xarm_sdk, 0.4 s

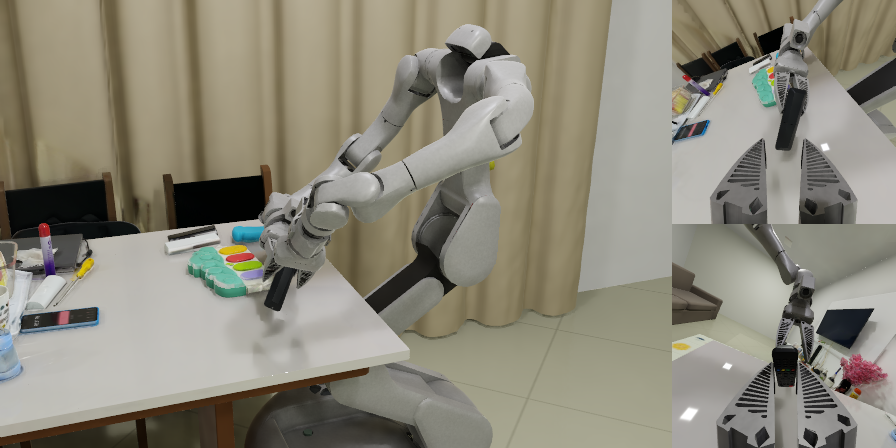R 507 109 127, 22 97 -7, 86 -16 49, 38. L 539 190 134, 9 -67 -74, -94 18 -28, 67. Camera 969 1680 827, -33 -88 -34, -94 35 0
right.set_servo_cartesian([506.7, 108.6, 126.7, 97.9, -60.6, 160.4])
right.set_gripper_position(271)
left.set_servo_cartesian([539.4, 190.1, 134.0, -159.5, -38.2, -113.6])
left.set_gripper_position(474)

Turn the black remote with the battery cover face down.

right.set_servo_cartesian([515.7, 112.3, 134.4, 93.5, -66.4, 163.0])
right.set_gripper_position(227)
left.set_servo_cartesian([541.3, 195.9, 133.7, -155.0, -37.0, -118.7])
left.set_gripper_position(475)
